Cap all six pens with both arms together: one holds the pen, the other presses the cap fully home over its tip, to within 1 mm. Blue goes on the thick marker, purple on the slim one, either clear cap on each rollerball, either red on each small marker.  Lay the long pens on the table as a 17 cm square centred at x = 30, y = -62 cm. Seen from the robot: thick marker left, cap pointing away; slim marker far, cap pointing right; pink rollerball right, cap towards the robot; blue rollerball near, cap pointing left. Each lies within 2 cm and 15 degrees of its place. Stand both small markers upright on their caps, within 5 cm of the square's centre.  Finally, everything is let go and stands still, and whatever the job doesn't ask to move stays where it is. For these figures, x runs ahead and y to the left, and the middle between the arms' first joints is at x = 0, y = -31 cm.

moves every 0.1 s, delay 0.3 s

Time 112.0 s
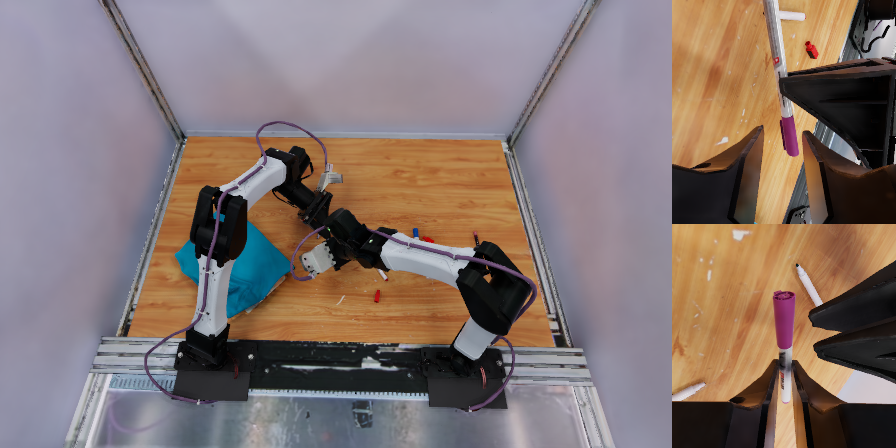C559 R499724369459580544462442572009 L490717371575556464532423445032

R557491503478554510492 L486499480488501507500
R556494500477556510492 L487500482489501507500
R557499498476558510492 L487500483489501507500
R557501498476560509492 L488501483489501507500
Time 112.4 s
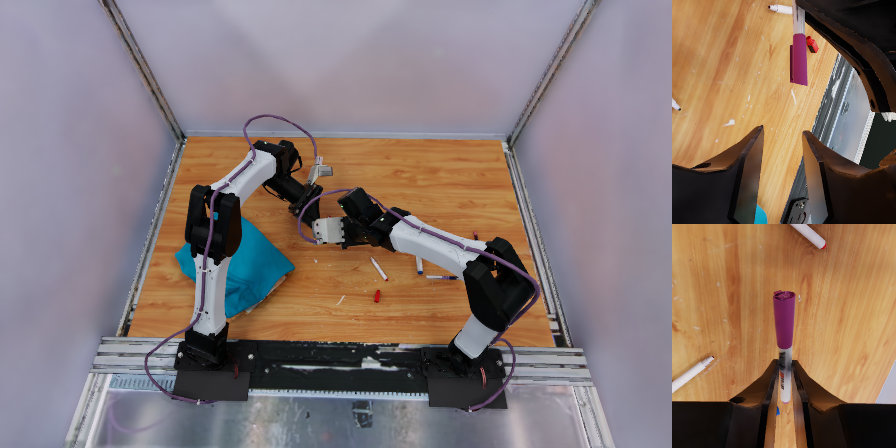C559 R511720376467583544499453588009 L486715373575556465532423445032

R556505498476561509492 L488501484489500507500
R555508496476561509492 L489502486490500507500
R555508495477561509492 L490504488493501506500
R554507496478562509492 L491505490495501506500
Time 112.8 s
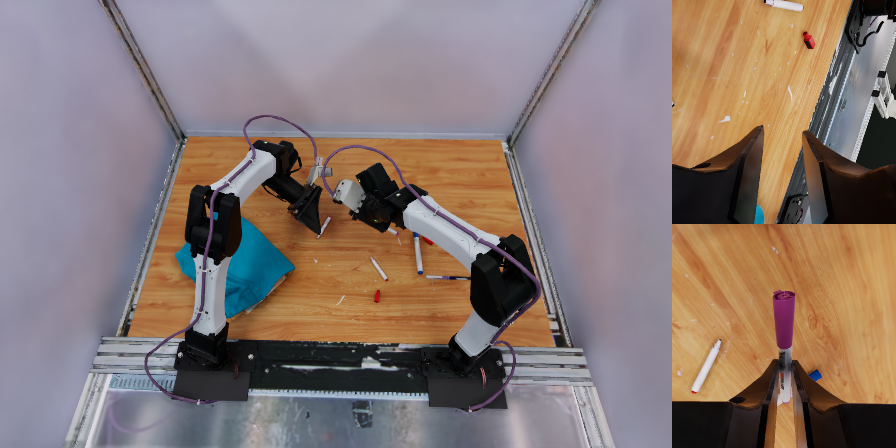C559 R523716379476587543551474582009 L485714372575556464532422447032

R553507496479562508492 L495506491500506505500
R552508497479563508492 L499507491505510505500
R551510495480563507492 L509508490514521506500
R551511495480563507492 L519508489521529506500
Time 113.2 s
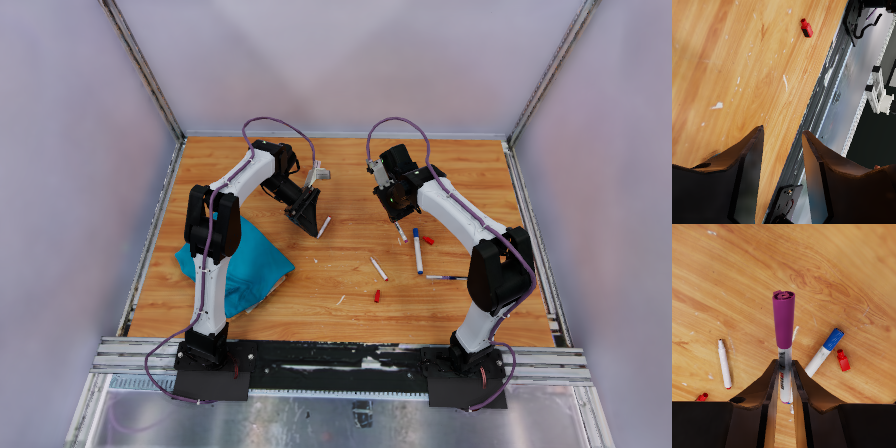C559 R536716383485592537590497543009 L483714370572557461535421450032

R551512494481563506492 L534508486528540506500
R551512495481564506492 L541511483531546507500
R551513495481564505492 L543515485534549508500
R550513494481564505492 L541518489536549509500
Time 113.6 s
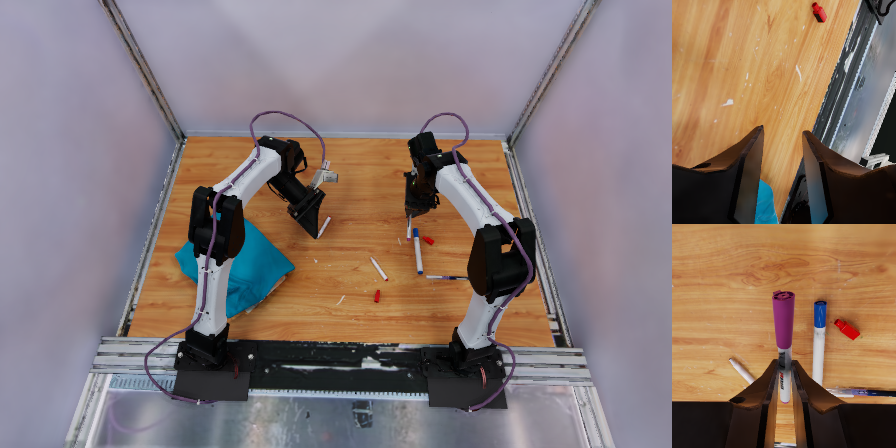C559 R548717386492595530598513486009 L485713368563566459528431433032

R549515493482564504492 L540520492538548509500
R549515492481564504492 L542521496539548509500
R548516493482560502492 L545522497540548508500
R548515494483556501492 L551523500541548506500
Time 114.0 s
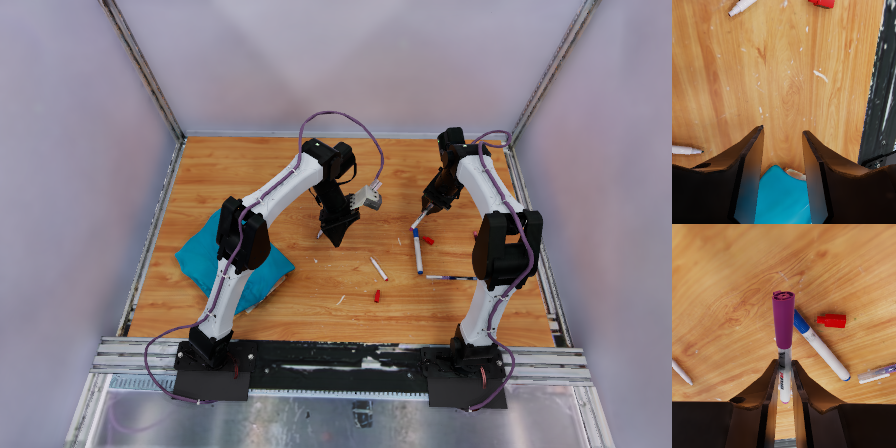C559 R561720389496598521570517431009 L501714362540583460489461408032

R541517493486544500492 L551526497539546505500
R534517492488535499492 L553526496538544503500
R524523490490522498492 L544530495531536503500
R517528489492514497492 L534533494525528504500
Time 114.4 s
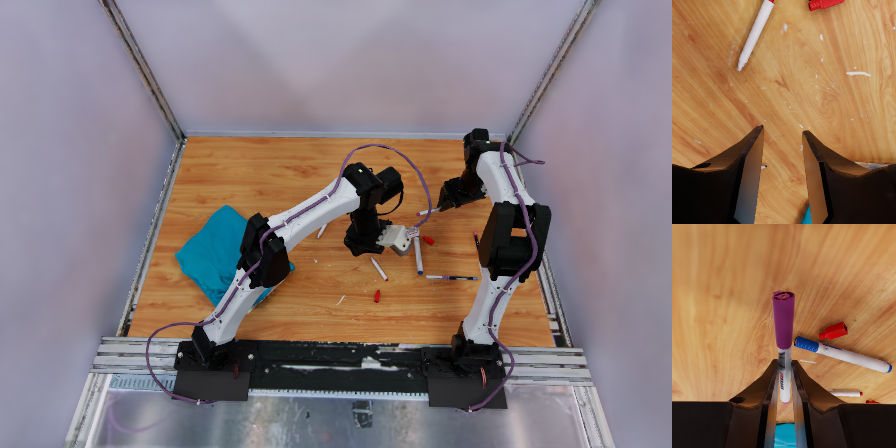C559 R573723393497599513522513403009 L514718356519596479446492416032

R513536485491508496492 L522528499517518502500
R512545480490505496492 L514523503512510501500
R512545477489504496492 L509517506508505500500
R512540476489503496492 L508512505505502499500
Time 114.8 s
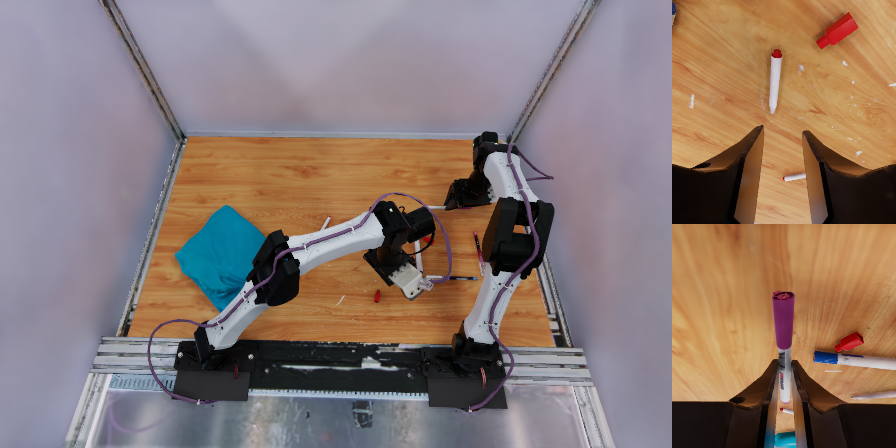C559 R577727395497599511500511401009 L525725350510599498418507443032

R512529479490502496492 L507509504504501499500
R513521481491502495492 L505508503
R513518480491502495492 L504509502
R512518477491502495492 L504509502
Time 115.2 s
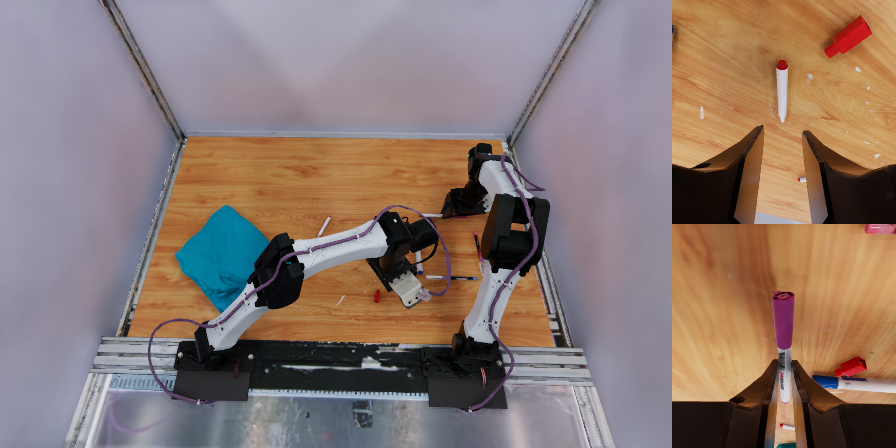C559 R577736394496600508498508400009 L526728351509600503415509449032

R512517476490502496492 L504509501
R512517475489502496492 L503508501
R512514476490502496492 L502507500
R512514476490502495492 L502506499
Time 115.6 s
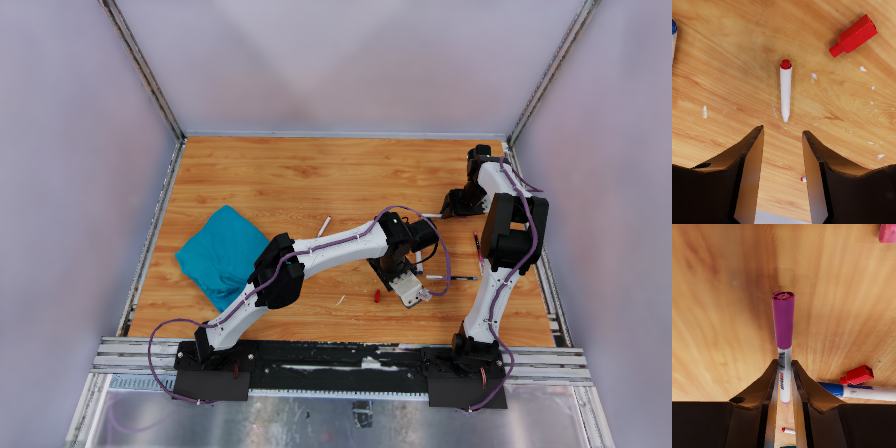C559 R577738395497599509498509400009 L527729351510599505414511449032

R512513476490502495492 L501504498
R513513476490502495492 L501503497
R512512478490502496492 L500502497
R510508484493501496492 L500500498
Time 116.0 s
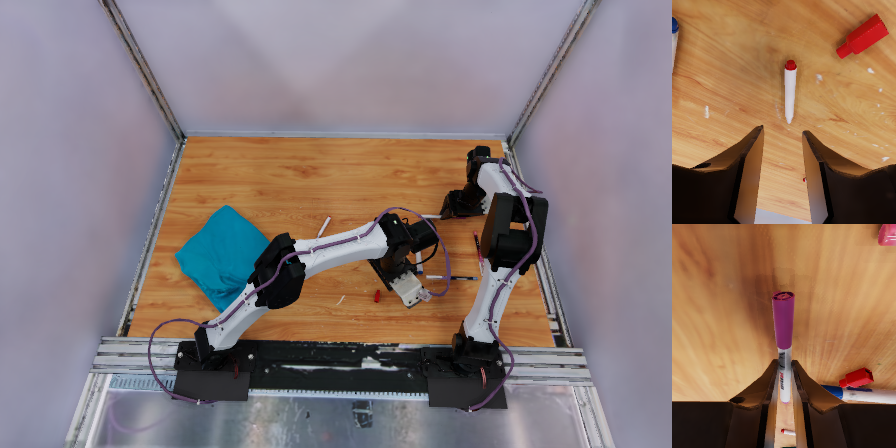C559 R577739395496600509498509400009 L528730352510599506415512450032

R506505488495501497492
R502502492497500498492
R500500496
R499498500
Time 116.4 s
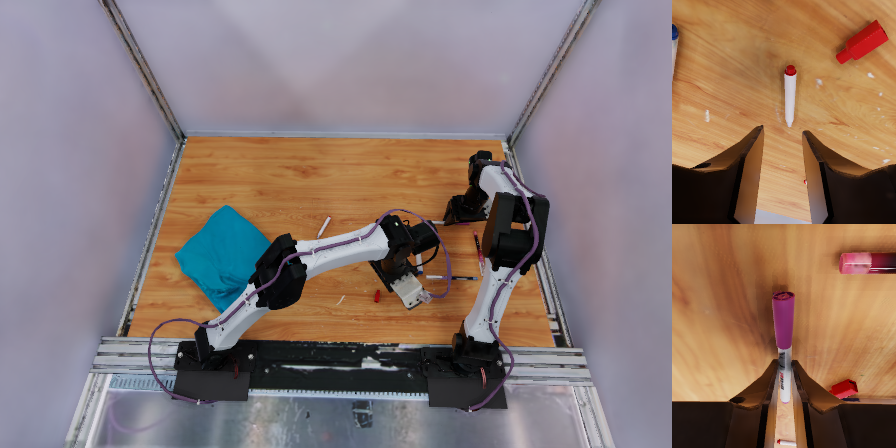C559 R580742391499600503496503400009 L528730352510599506414512450032

R498498501
R498498502
R498498502
R499498502
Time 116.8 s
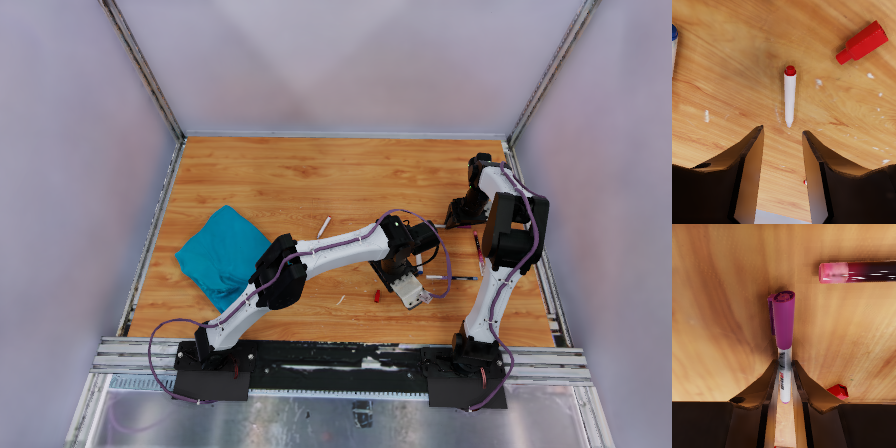C559 R580742389501600501496501400009 L528731352510599506414512450032

R499498502
R499498502
R499498502
R500498502
R500498501
R500498501500500501520 L503502501500500498491
R499498501500500501520 L507505503501500497491
R499498500500500501518 L505514502501500497493
R498498499 L503522501
R498495497499500501500 L499528499499500500500
R498492495497499501500 L499525499500501500500
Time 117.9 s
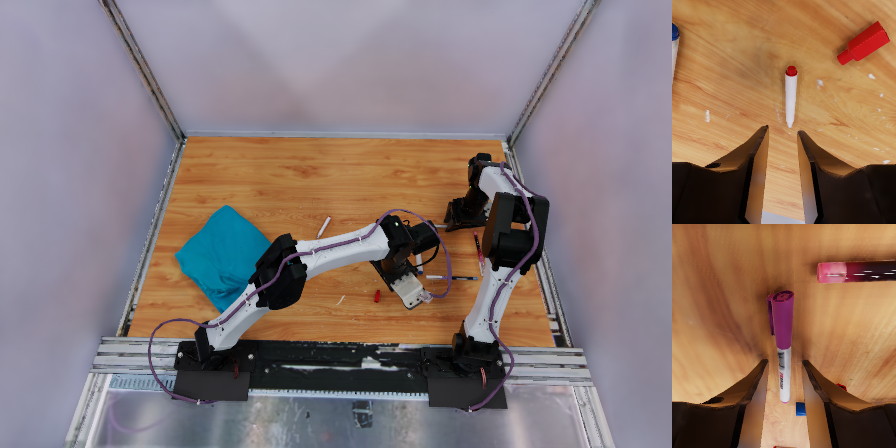C559 R580742389501600500496500400027 L529731352511599506414512450024

R499481495 L501519500
R499471497 L500517500500501500500
R500463502501498500500 L501512500
R500458504503496500500 L501509500
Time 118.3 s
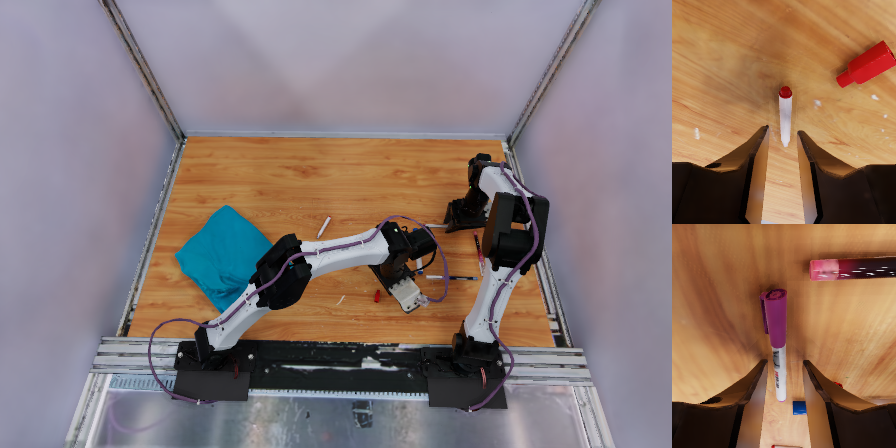C559 R580742388500600499496499400028 L528737352510599506414511450023

R501461504505488499500 L501506500
R500465503506480499500 L500505500
R498476497506466498500 L499504499
R497484495506456498500 L499504499
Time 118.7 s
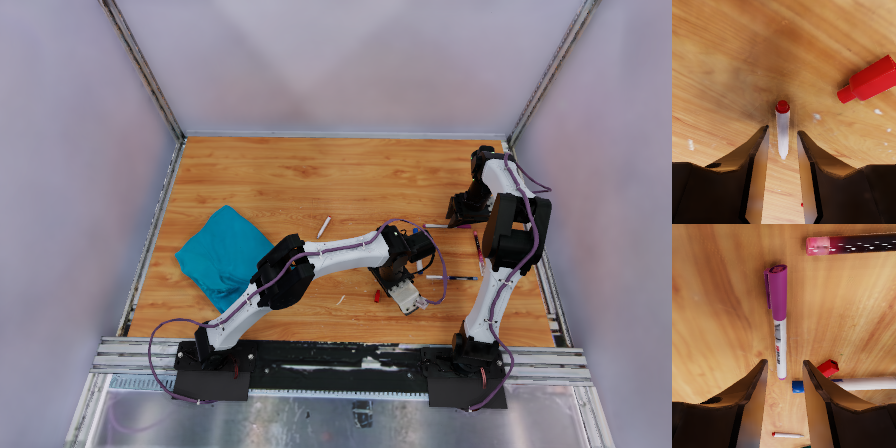C559 R580734388500600498497498400028 L528741351509599506414511450023

R495488493508446497500 L499504499
R493489493509439497500 L499502499
R492490493510434497500
R492492494510432497500
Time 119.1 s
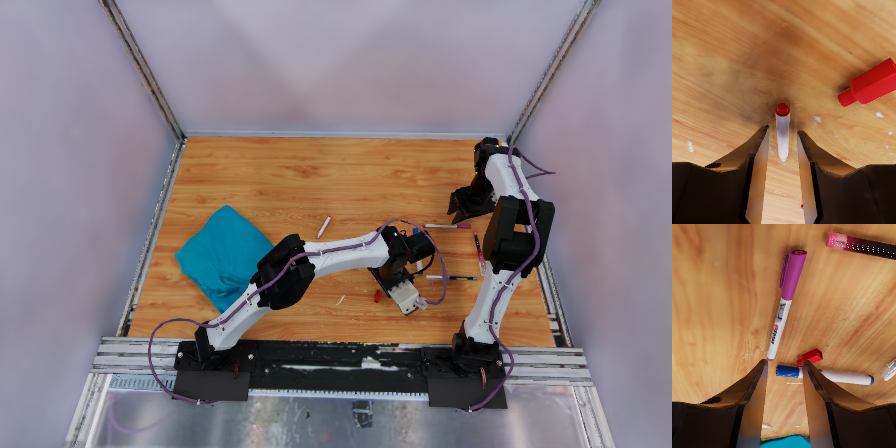C559 R580729388500600502523501403028 L528741351509599506414511450023

R493495495510431497500
R493497496510431497500
R493497497511431497500
R492496498512431498500
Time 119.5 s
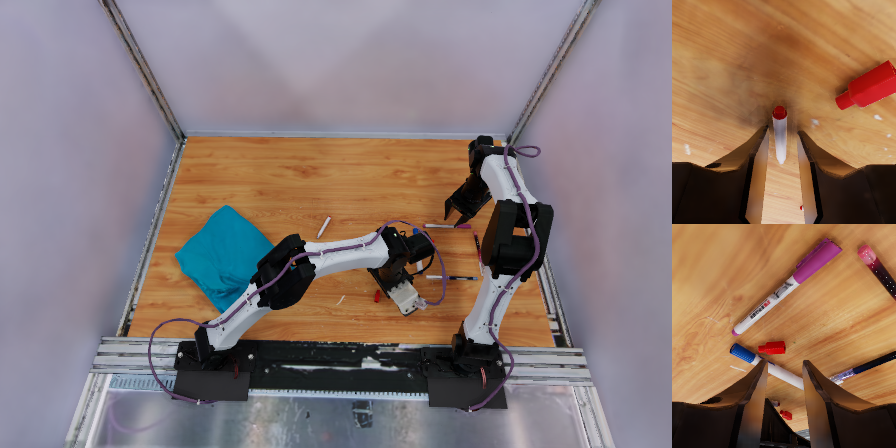C559 R578727384499600506567505426028 L527742351509599506414511450023

R492496499512431498500
R491496500512431498500
R491497500512432498500
R490498499512434499500
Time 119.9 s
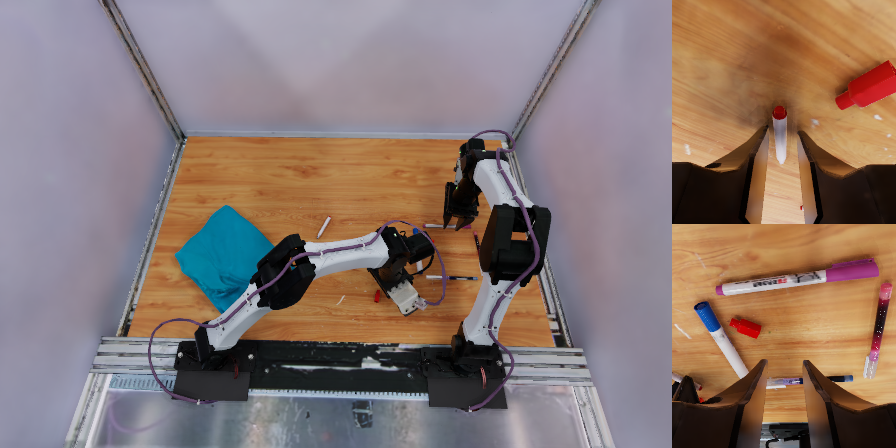C559 R576727380494599509599507487028 L527742351509599506414511450023

R490499499511442499500
R490498500510449500500
R491498503509462501500
R492498504507472501500
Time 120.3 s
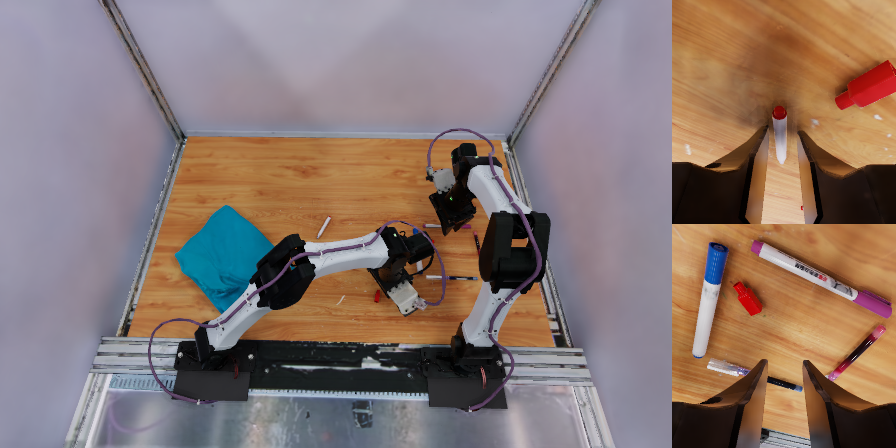C559 R574727377489599510589505546028 L527742351509599506414511450023

R494499506506483502500
R494499506505489502500
R494499506505493502500
R494499505505495502500
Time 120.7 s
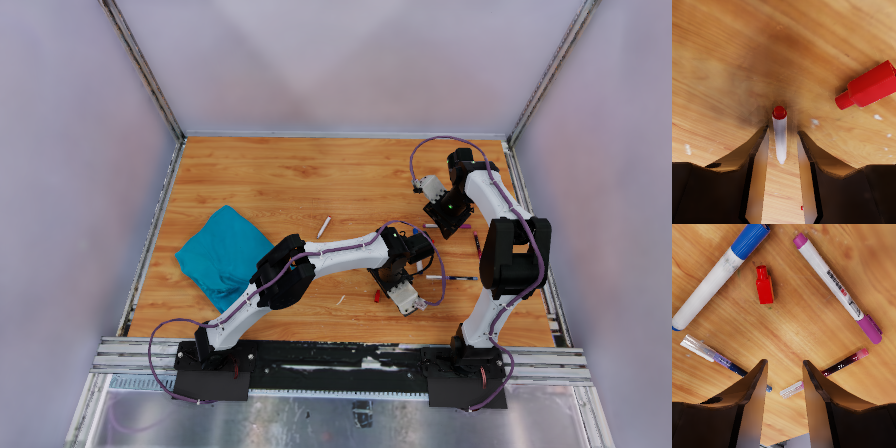C559 R573727376486599509568503573028 L527742351509599506414511450023

R494499505504496502500
R495498505504497502500
R496498505503498502500
R498499503
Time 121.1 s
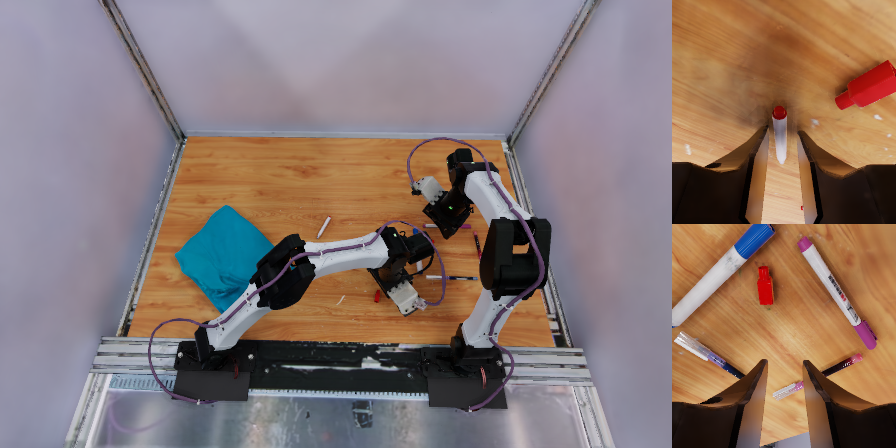C559 R572727376485598509564502577028 L527742351509599506414511450023

hold
hold
hold
hold
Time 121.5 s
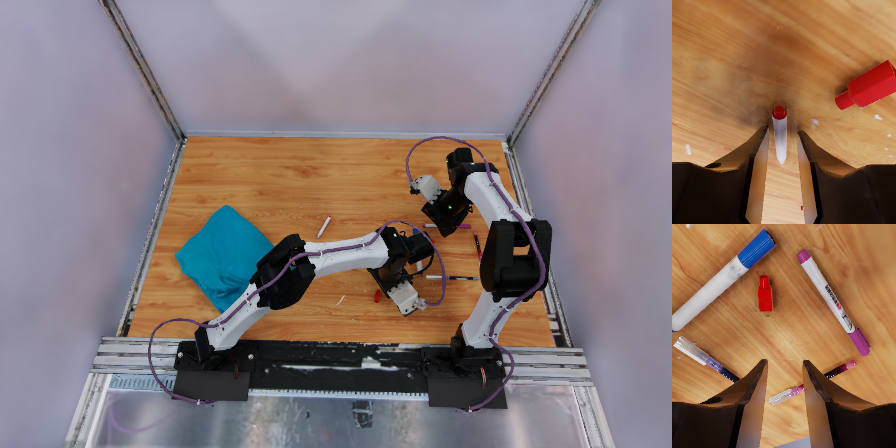C559 R571726377483598512562501578028 L527742351509599506414511450023

R494501501500502499517 L500500500500499500477
R487501503501503500517 L500500500500499500477
R480506502501502500512 L501500501500500500486
R477511501500501499500 L501499501500500500492
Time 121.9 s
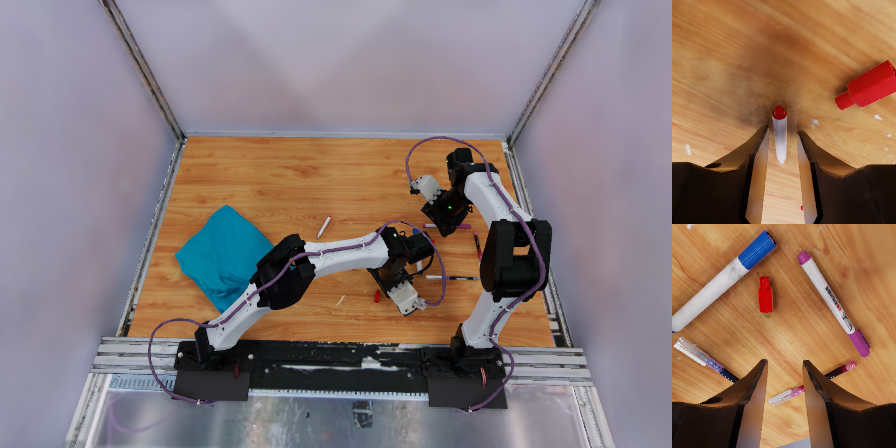C559 R571727378483598512562501579030 L527742351509599506414511450019

R485513499 L500499500499500500492
R493512500 L498500499499500501492
R501510501499504498500 L495495498499500502492
R504508502499504498500 L492491497498500503492
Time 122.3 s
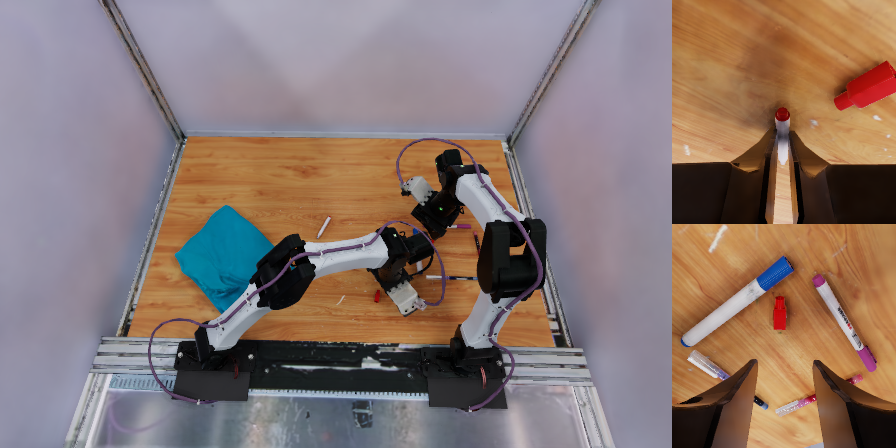C559 R565728378482598513560501580044 L527742351509599506414511450009

R504505502499503498500 L494479497498499503492
R505505501499503498500 L495467497498499502492
R505506501498503498500 L500457497497496499492
R505506501498503498500 L503456497496493496492
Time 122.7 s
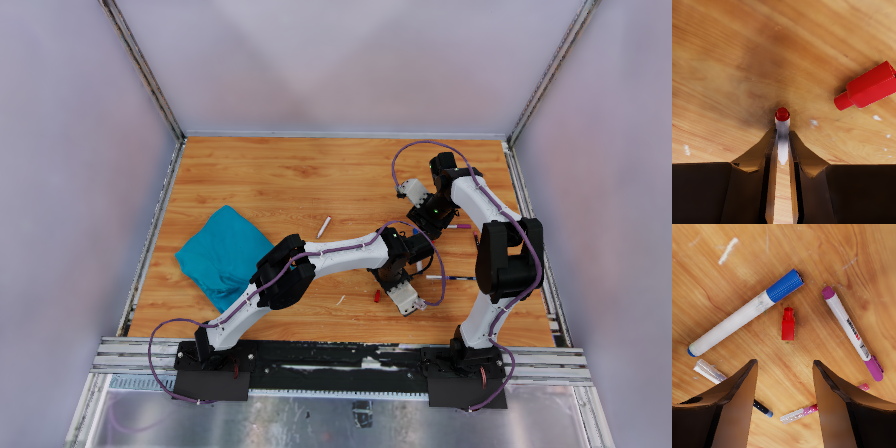C559 R562729377482597513560501580044 L527742351509599506414510450009

R504505500498503498500 L501462498490483493492
R503505501 L499468500486475491492
R502504501 L497470508479464487492
R501502501 L496471517475456485492
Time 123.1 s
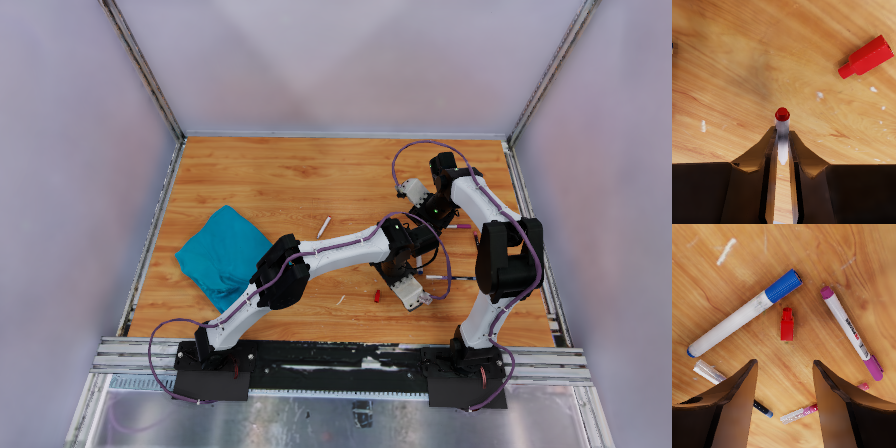C559 R563730377482598513561500580044 L529732351511599505416512448009

L496471524471452483492
R500498502 L499472525469450482492
R500498502 L502476521465453481492
R500498502 L505477519463454481492
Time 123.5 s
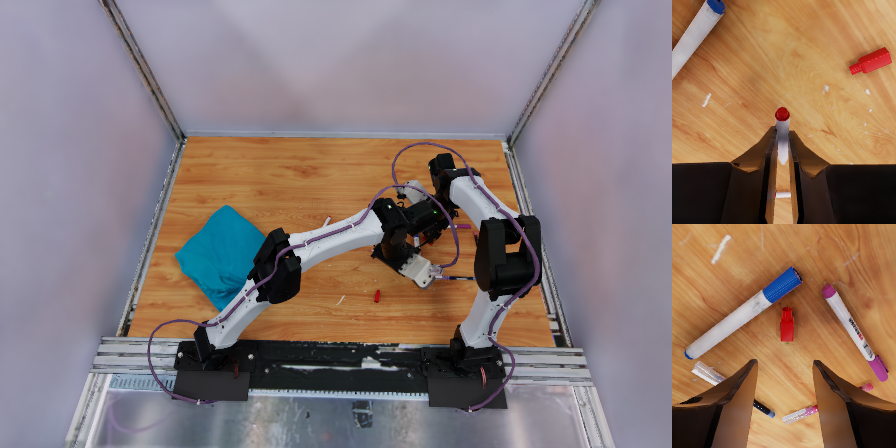C559 R563731377484598511562501578044 L530724355525597495437512423009

R499498502 L509477520462457480492
R499498502 L513474524463459478492
R499498502 L513475527462462478492
R500498502 L513477527461464478492
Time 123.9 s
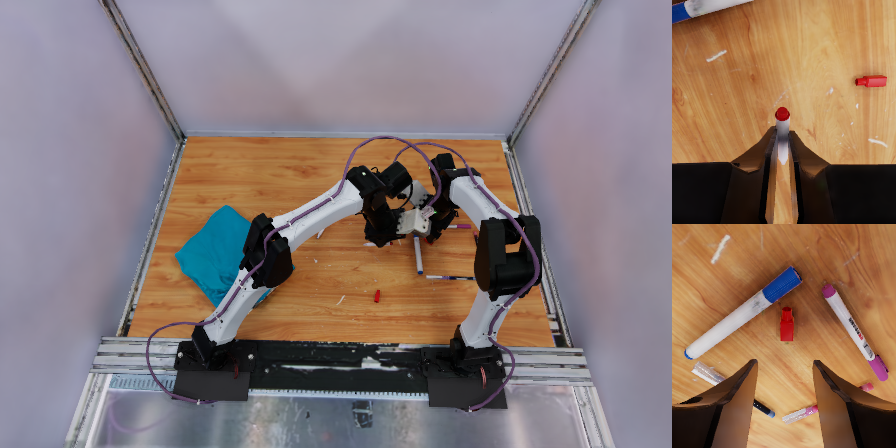C559 R563731377484598511562501578044 L527717364544588485481493402009

R500498501 L509482527460468480492
L506487527460471481492
L504488525465476482492
L503493524469480483492
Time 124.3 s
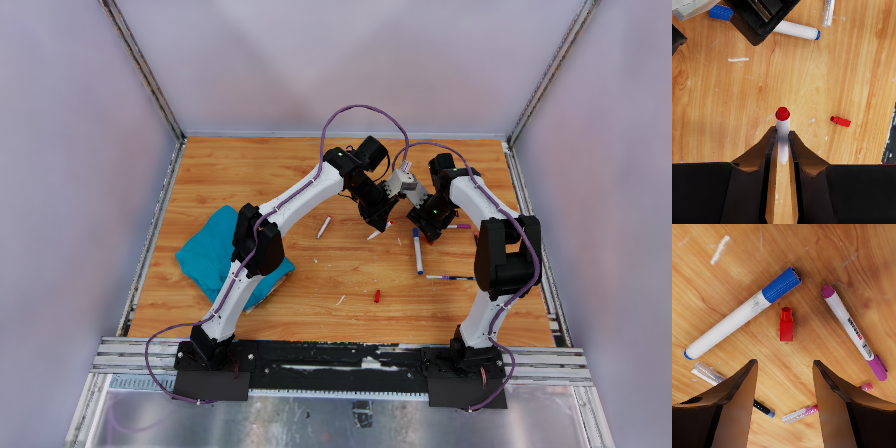C559 R563731377484598511562501578044 L529711372564574481512466407009

L500496514477487487492
L499495507484491489492
L498494498490496491492
L496492491495498493492
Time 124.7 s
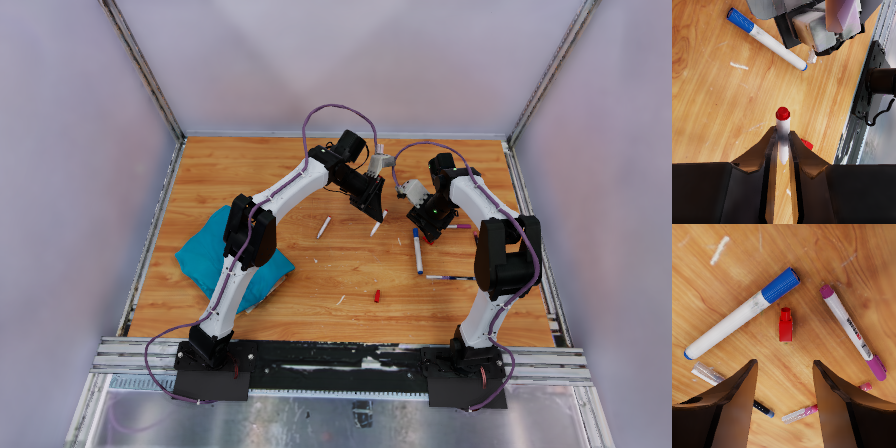C559 R563731377484598512562501578044 L527712380579557479532432433009

L497482493499499493492
L498473497503500492492
L501468502505500491492
L501471503505501492492
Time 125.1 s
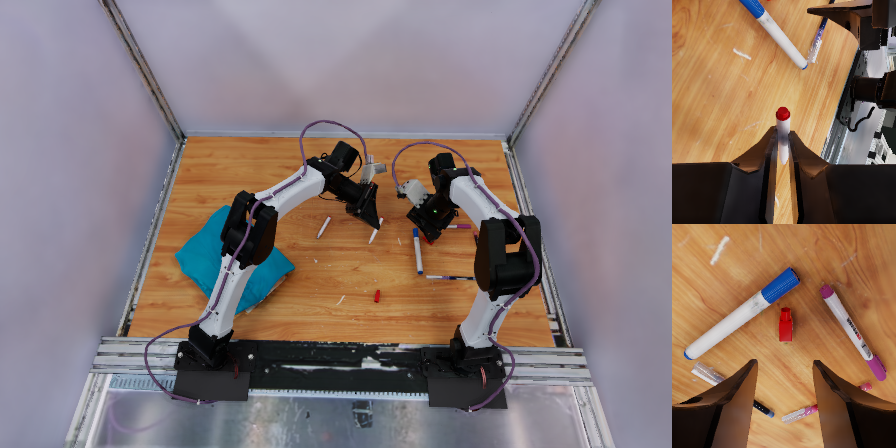C559 R563731377484598512562501578044 L525720378581554476536423447009

L501475503503501493492
L501478503503501494492
L500478503503501494492
L500478503503500495492
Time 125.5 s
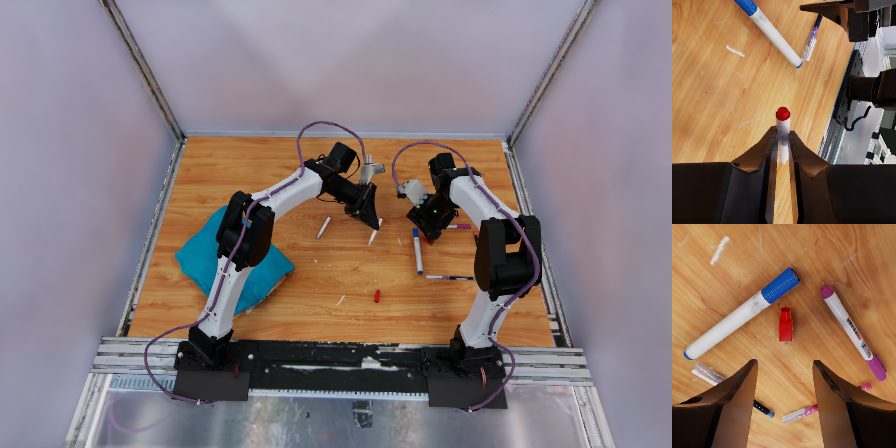C559 R563731377484598512562501578044 L525718377582552477534423447009

L500479503503500495492
L500482504503500496492
L500488503502500497492
L500496502
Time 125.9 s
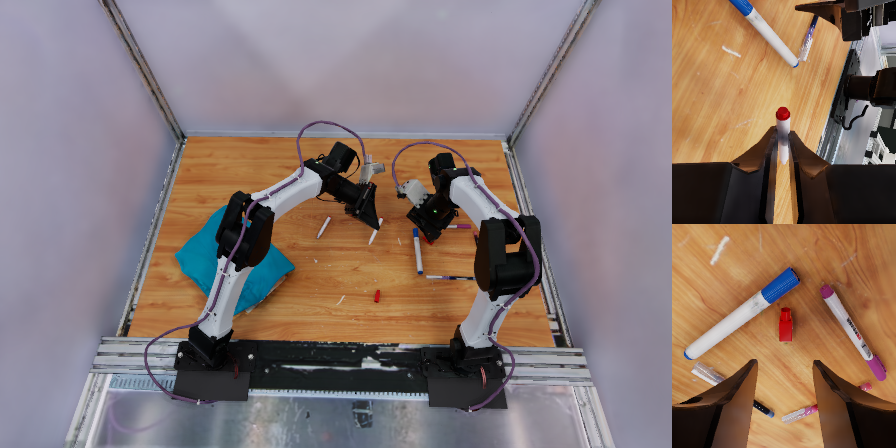C559 R563731377484598512562501578044 L525717377583551476533422447009

L501501502
L501502501
L501502501
L501503501
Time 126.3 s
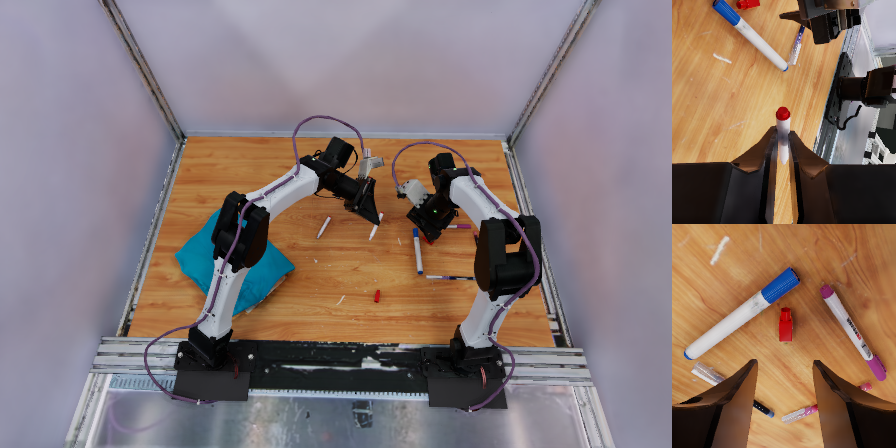C559 R563731377484598512562501578044 L525712378585548478529422445009

L501503500
L501503500
L500504500
L500504500
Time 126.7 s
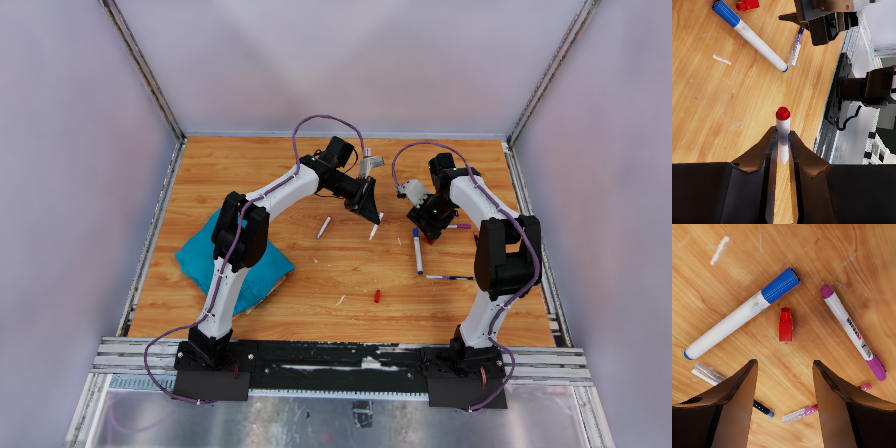C559 R563731377484598512562501578044 L525711378585548478529422444009

L500504500
R499503504502500500488 L500504500
R499506507503500501488 L500504500
R499514507503501501491 L500504500
R500523505 L500504500
R500530499499502500500 L500504500
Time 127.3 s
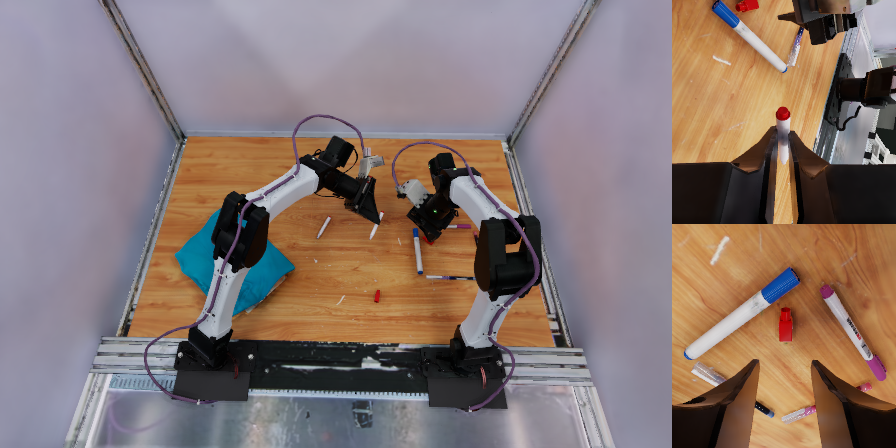C559 R563731378484598512562501578037 L525711378585548478529422444009

R501534495497502500500 L500504500
R501531495497502500500 L500504500
R501529495496502500500 L500503500
R501525494496502499500 L500503500
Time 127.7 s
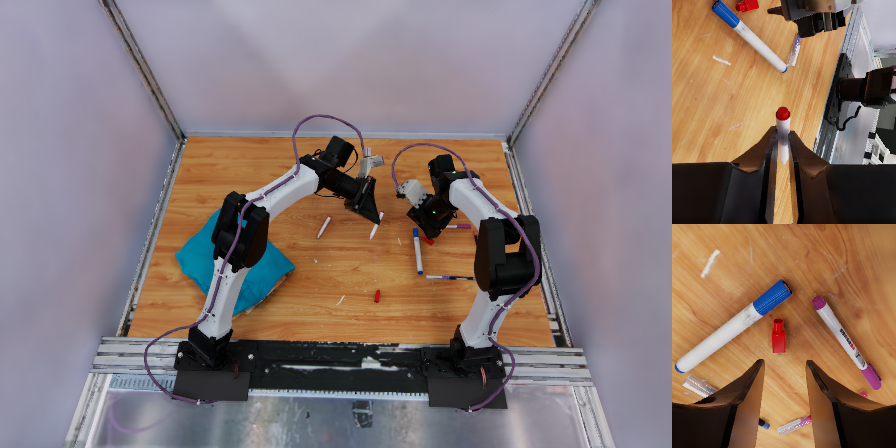C559 R563733379483597516562498578033 L525711378585548478529422444009

R501522494496502499500 L500503500
R501520493496502499500 L500503500
R502519492495502499500 L500503500
R502518493495502499500 L500503500
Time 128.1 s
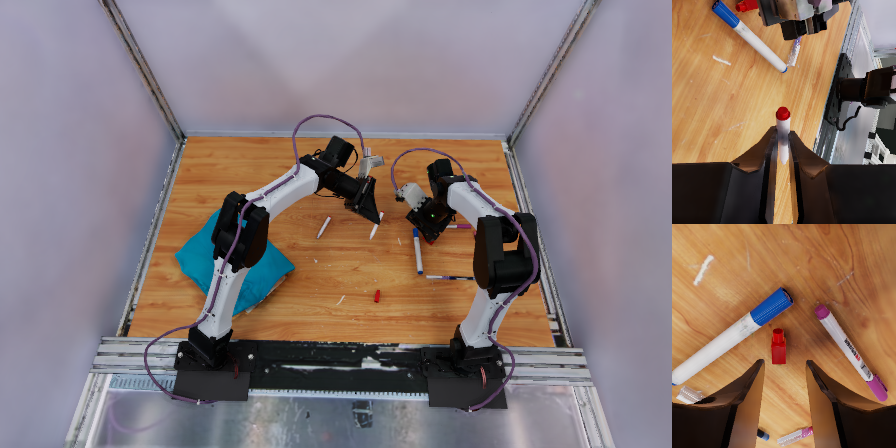C559 R563737380483597516562498578033 L525711378585548478529422444009

R502518492495501499500
R502516493496501499500
R502509495
R501502499
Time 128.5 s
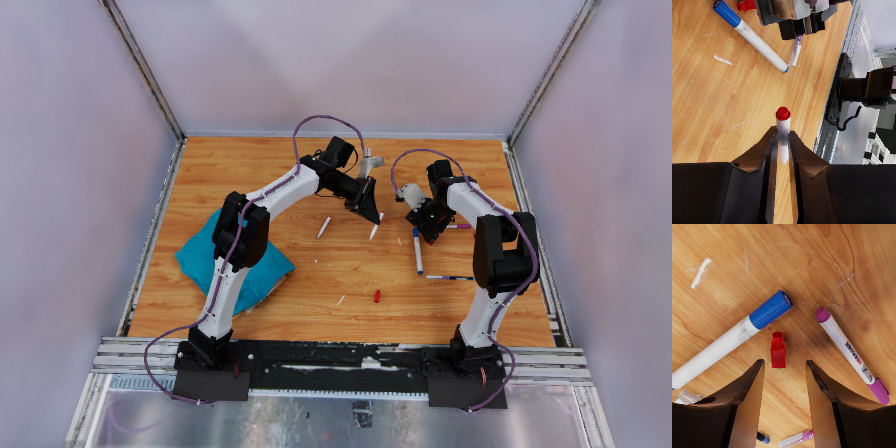C559 R563739379483597515563499578033 L525712378585548478529422445009

R501499502
hold
hold
hold
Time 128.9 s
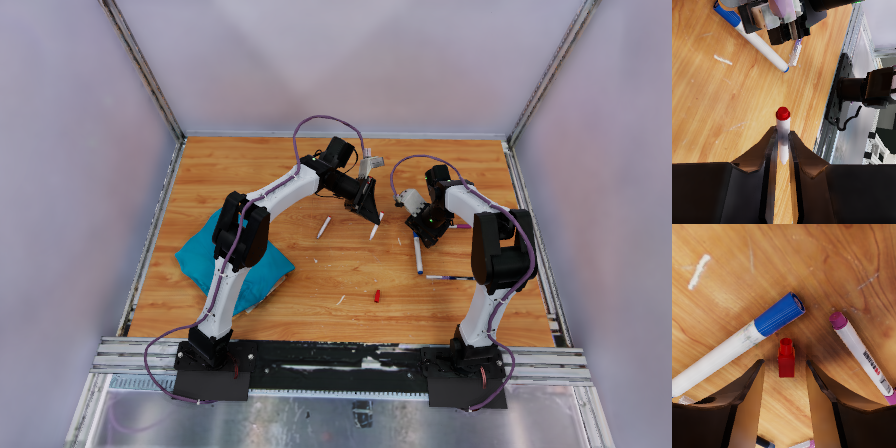C559 R563742377484598512563501577033 L525712378585548478529422445009

hold
R501499500500500500467
R500499500500500500467
R500499500500500500480
R500499500500500500489
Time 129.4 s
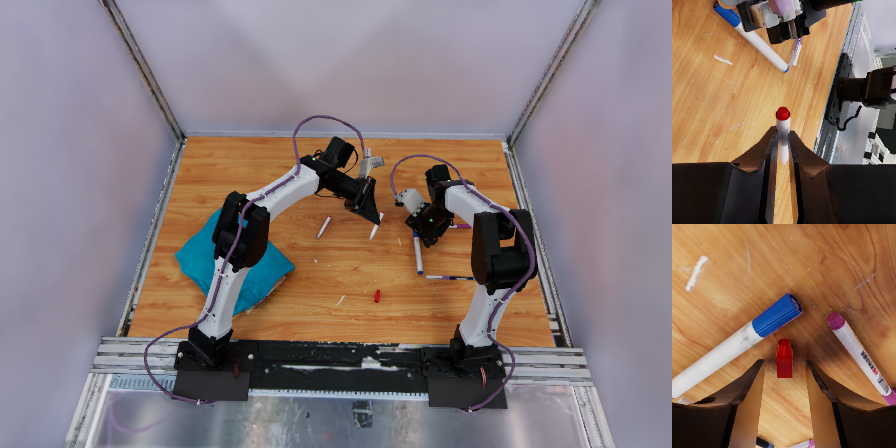C559 R563742378484598513563500577026 L525712378585548478529422445009

R500499500500500500489
R500499500500500500489
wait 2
R500499498499500500490
R500499496
R501495493497500500490
R501491490495500500490
R501479492496501500490
R500466497
R495456506503506503490
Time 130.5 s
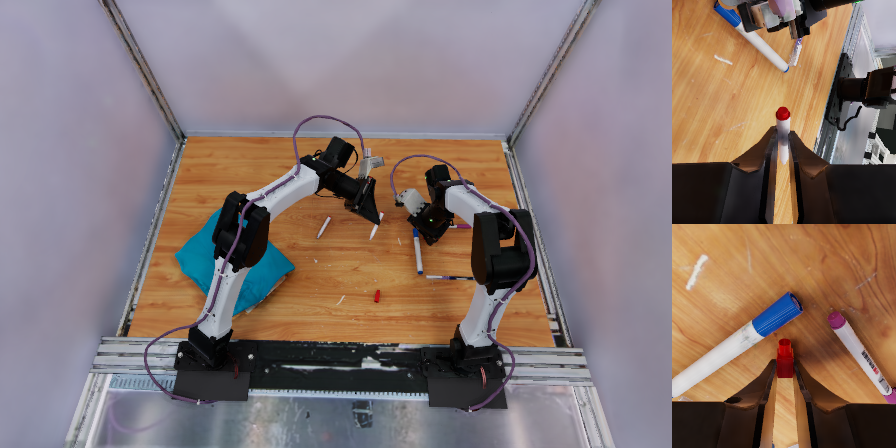C559 R563742377484598512563501577012 L525712378585548478530422445009

R491451512507511505490
R479454507510523509490
R467460502511532513490
R450465492513544519490
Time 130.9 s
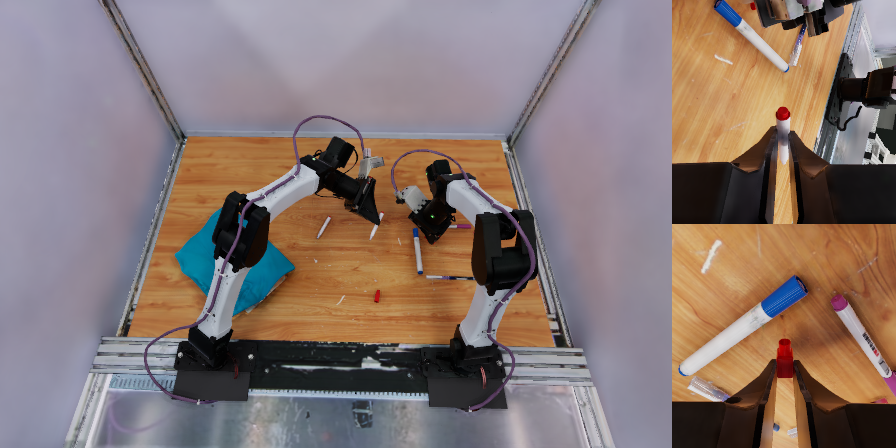C559 R563736377484598510565503576012 L525712378585548478530422445009

R437469485516551524490
R430475480518557528490
R429477484520562530490
R428484485521562531490
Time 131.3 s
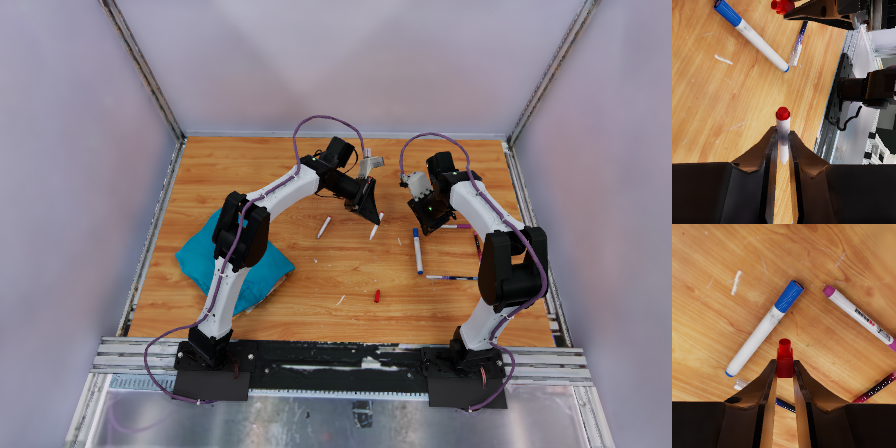C559 R555725375481595525584503554012 L525712378585548478530422445009

R428491484520560532490
R433499484517550529490
R440501486515542525490
R459496500513532519490
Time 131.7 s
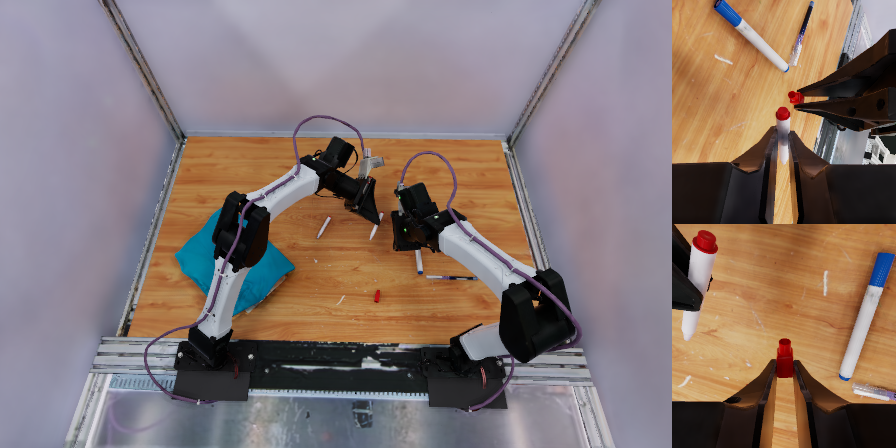C559 R533723362479585548598518511012 L525712378585548478530422445009

R474493510511524514490
R492491520509518509490
R502490524507513506490
R503490521506509504490
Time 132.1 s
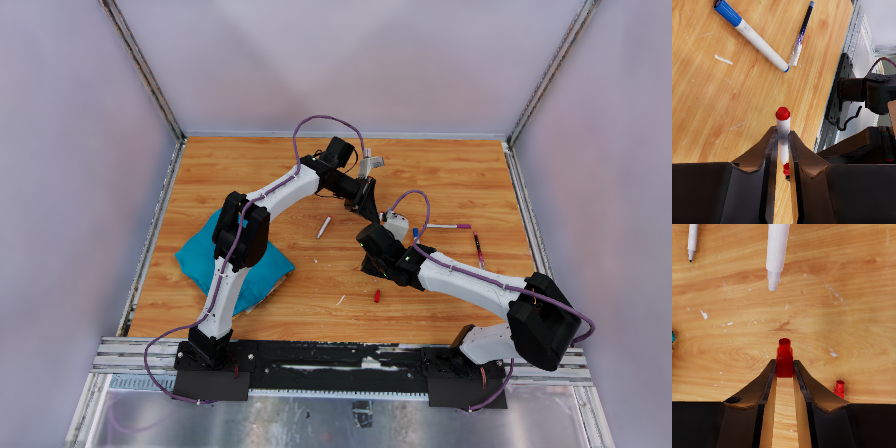C559 R515725353481577561592536484012 L525712378585548478530422445009

R503491518505506503490
R500491514505504502490
R498491512505503502490
R497492511505502502490
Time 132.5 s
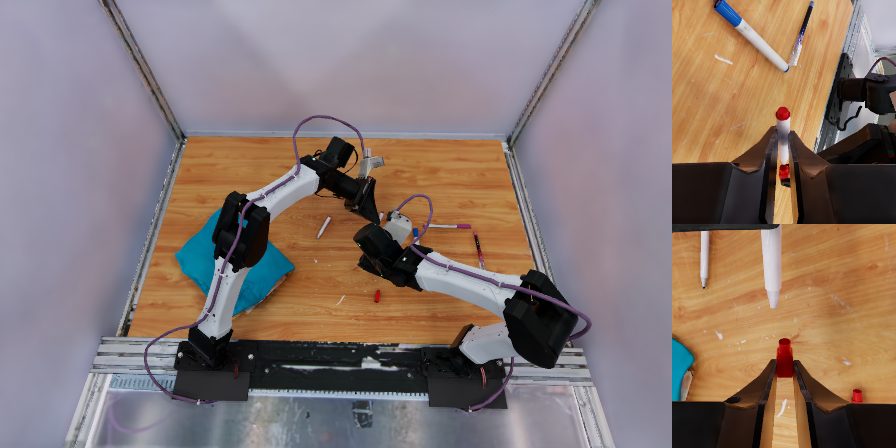C559 R515724356485574566588540475012 L525712378585548478530422445009

R497492511505502502490
R497492511505502501490
R497492510504502501490
R498493509504502501490
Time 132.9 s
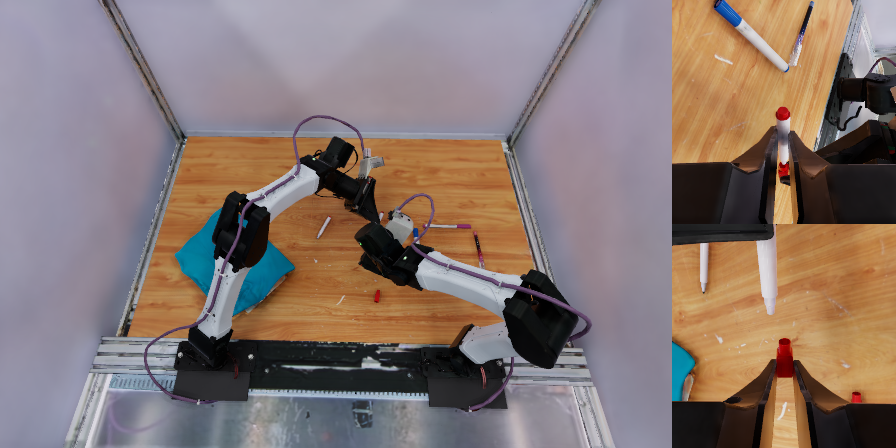C559 R515724357485574566588541474012 L525712378585548478530422445009

R497494508503502501490
R497494506503501501490
R497495504
R499497501
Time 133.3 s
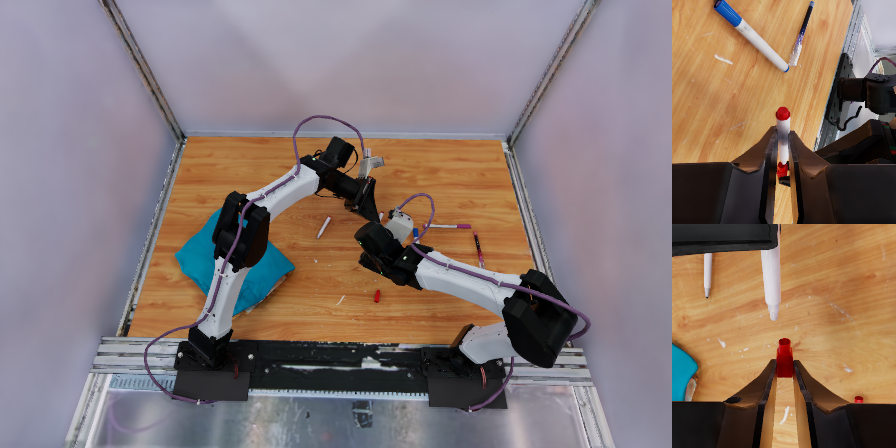C559 R515724358486572568587542474012 L525712378585548478530422445009

R499499500
hold
hold
R501499500
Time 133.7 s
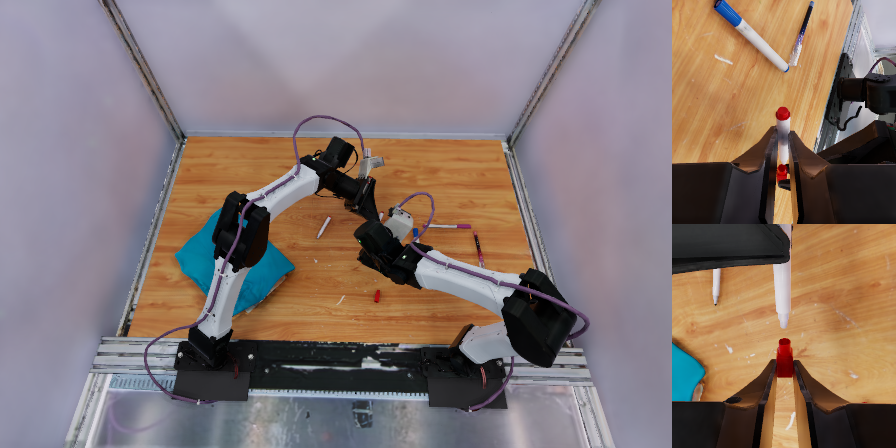C559 R515722360486571569586543474012 L525712378585548478530422445009

R502498502
R503497504
R504496505
R503498503
hold
R500501497498497499490
R500501496498497500490
